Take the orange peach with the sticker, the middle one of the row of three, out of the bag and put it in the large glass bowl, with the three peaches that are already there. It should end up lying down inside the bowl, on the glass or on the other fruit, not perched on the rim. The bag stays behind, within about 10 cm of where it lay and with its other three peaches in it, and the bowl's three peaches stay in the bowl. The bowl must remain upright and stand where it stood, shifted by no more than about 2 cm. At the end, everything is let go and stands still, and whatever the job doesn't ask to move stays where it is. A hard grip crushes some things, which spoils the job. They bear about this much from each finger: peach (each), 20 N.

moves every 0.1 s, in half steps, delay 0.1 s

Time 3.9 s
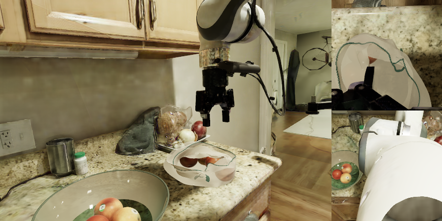C511 R537546394500600493421496439088e605441308

R504536573504518499500
R502540575504520499500
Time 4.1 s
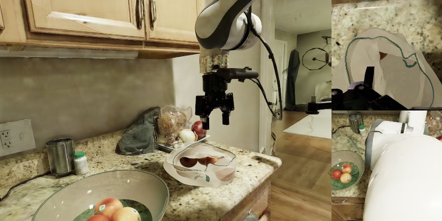C511 R538549399501600494418497442088e603442311

R506548585506524501500
R505558589506526501500
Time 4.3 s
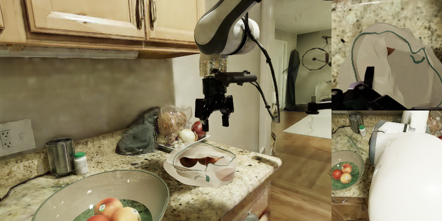C511 R539552404501600496416498446088e601443313

R504562583504526501500
R502558575502524502500
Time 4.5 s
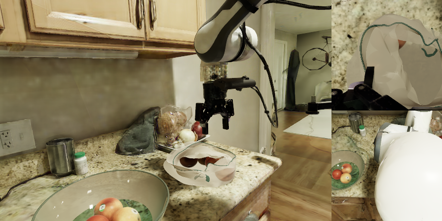C511 R540556409501600497413499450088e598445317

R498548566502520502500
R498540554502518502500
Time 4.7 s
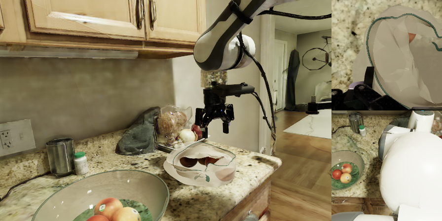C511 R541561414501600498411500455088e596447320

R495532544502516502500
R496526536502514502500
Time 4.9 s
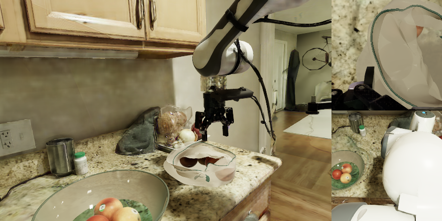C511 R541564417501600498409500458088e594449323

R495520532502512502500
R496518528502510502500
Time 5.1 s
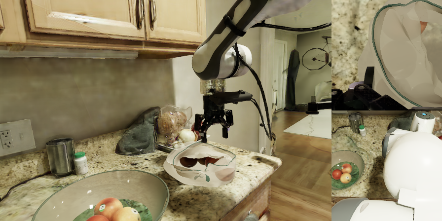C511 R541566419501600499408500460088e593450324

R498516527502510502500
R497516525502510502500
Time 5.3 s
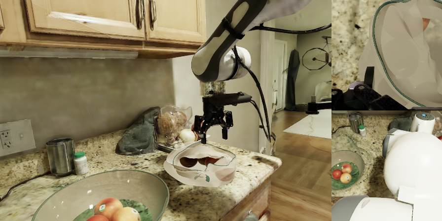C511 R541568420501600499408501461088e592451325

R497516525500510502500
R497512523500508502500
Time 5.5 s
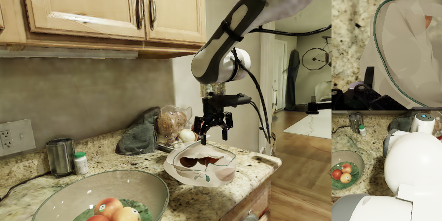C511 R541568420501600500408501462088e591452325

R498508521500508502500
R498504517501506504500
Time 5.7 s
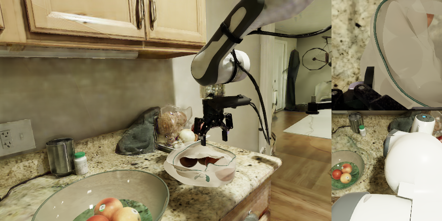C511 R541570421501600499407501463088e591452326

R497502515501506504500
R497500513500506502500
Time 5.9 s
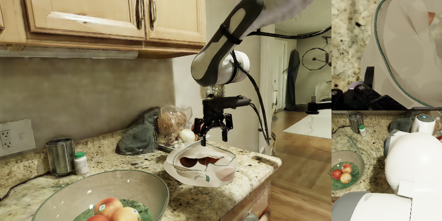C511 R541570422501600499407501463088e591453327

R497500513
R498500511
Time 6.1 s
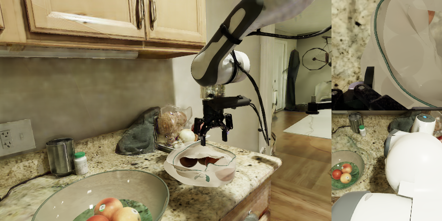C511 R541570422501600500407501464088e591453327

R497500507
hold
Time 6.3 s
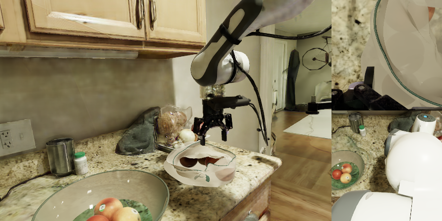C511 R541570423500600500406500465088e590453327

hold
hold
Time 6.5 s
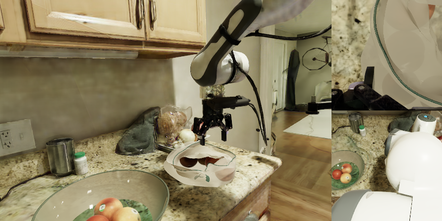C511 R541570423500600500406500466088e590453327

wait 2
R502524502
R501550506
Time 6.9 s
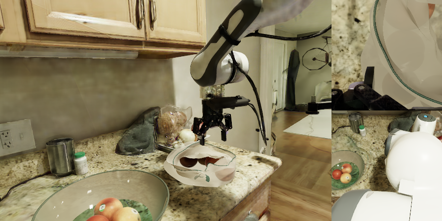C511 R541570424500600500406500466088e590453328

R502578508
R500596510
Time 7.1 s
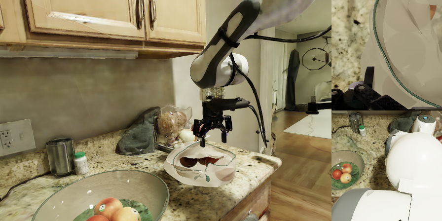C511 R541573423501600499406500467088e589455329

R499580506
R499570504
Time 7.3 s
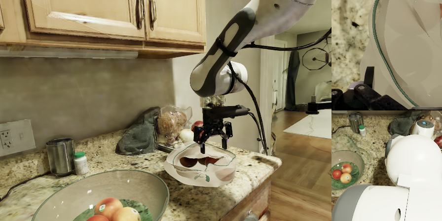C511 R541580424501600499405501468088e587457331

R497558503503494503500
R494544501503494503500
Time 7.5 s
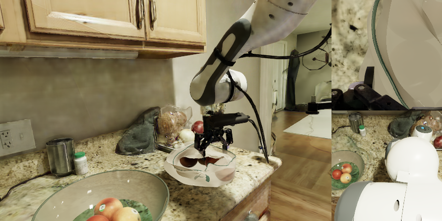C511 R542586424502600499405502468088e585459333

R494536499501494504500
R496524499501494504500
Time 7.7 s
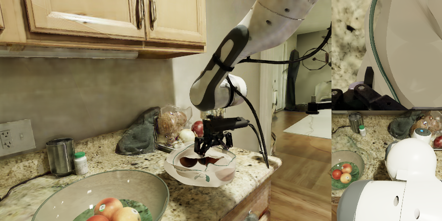C511 R541588425502600500405502468088e584461334

R496516499501494504500
R496508499501494504500
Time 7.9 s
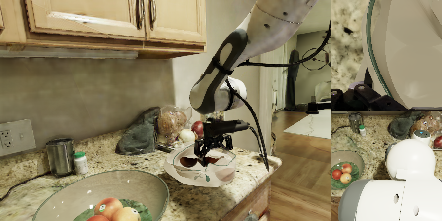C511 R541591425502600500405502468088e583462334

R496504499501494504500
R496502499501494504473
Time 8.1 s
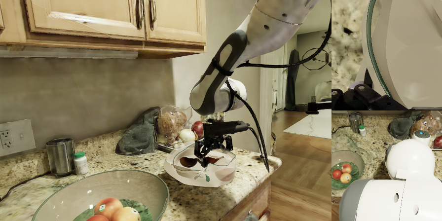C511 R541592425502600500405502468088e583462335

R496502499501494504473
R496502499501494504475
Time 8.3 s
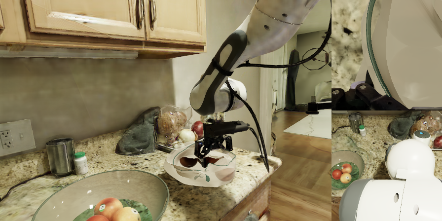C511 R541592425502600500405502468086e583462335

R496502499501494504486
R498502498500494502500
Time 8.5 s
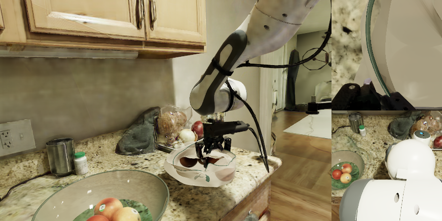C511 R541592425501600500405501468063e584462335

hold
hold
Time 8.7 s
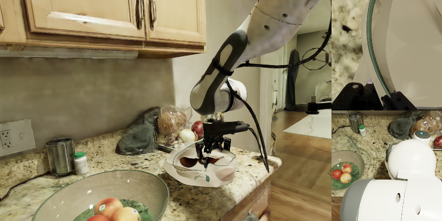C511 R541592425501600500406501466061e584462335

hold
R499500496
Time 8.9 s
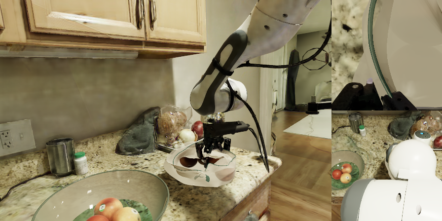C511 R541592425500600500406500466062e584462335

R499500496
R499500496
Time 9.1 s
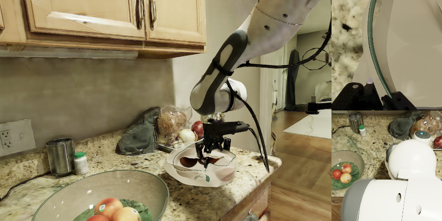C511 R541592425500600500406500466062e584462335

R501500496
R501478496
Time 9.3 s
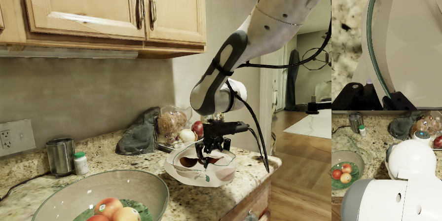C511 R541592425500600500406500465062e584462335

R501454496
R499410494
R498368490
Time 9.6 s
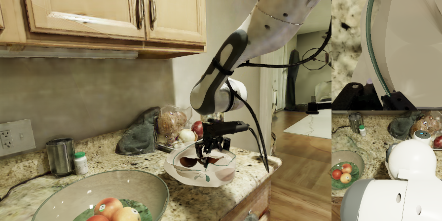C511 R540591425500600501406500465062e584461335

R490350475
R486348464
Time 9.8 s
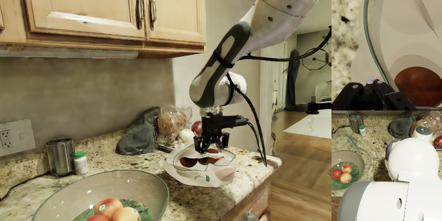C511 R539583425498600501406498465062e586459332

R493390469497504495500
R505434476498504492500
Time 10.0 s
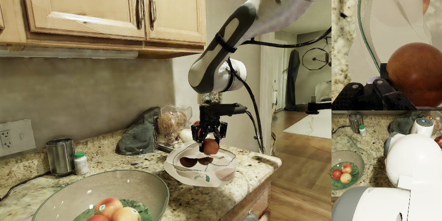C511 R536573423496600501407497464062e589455329

R517470486498504490500
R525490492498504490500
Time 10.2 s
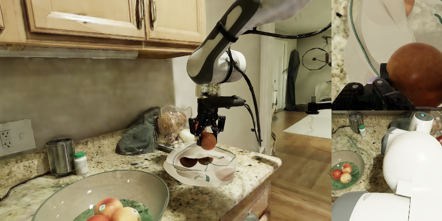C511 R534568422496600501407496464062e590453327

R525492492498506490500
R521490495498506490500
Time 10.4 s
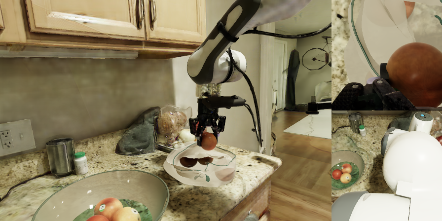C511 R535569422496600501407497464062e590453326

R516488497498504492500
R507486496
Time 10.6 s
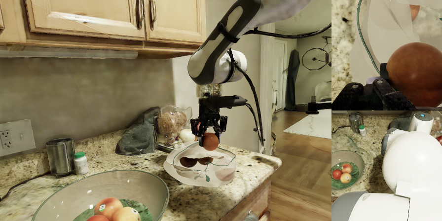C511 R537569421499600500406499465062e590453326

R502486498
R498490500
